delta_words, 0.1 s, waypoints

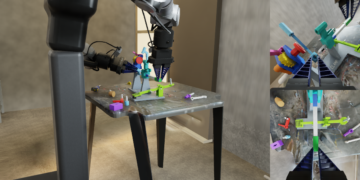R 117 204 1156, -9 96 25, 93 -1 36, 16. L 7 191 1385, 97 20 -12, -21 52 -83, 20. Camera 325, 0 22 98, 100 0 0

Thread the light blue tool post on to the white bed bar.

R left 4 away 12 tipaway 0 close 16 L away 1 tipnear 1 tipleft 1 close 20
